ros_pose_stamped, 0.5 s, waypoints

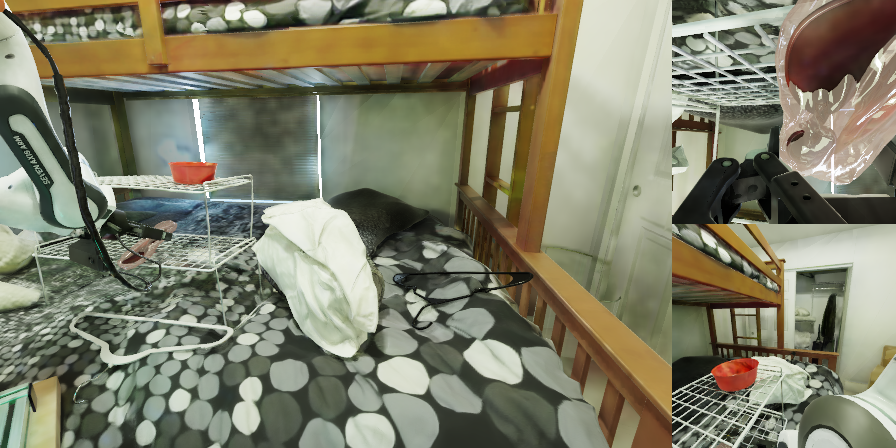R 359 487 208, 81 34 -48, -39 92 -1, 66. Camera 228 -480 502, 56 77 -30, 80 -60 -1
pose: {position: {x: 0.3588, y: 0.4874, z: 0.2079}, orientation: {x: -0.174, y: 0.842, z: 0.099, w: 0.501}}
gripper: {position: 0.0656}

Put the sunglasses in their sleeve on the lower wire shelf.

pose: {position: {x: 0.3967, y: 0.5036, z: 0.1784}, orientation: {x: -0.172, y: 0.850, z: 0.097, w: 0.489}}
gripper: {position: 0.0257}
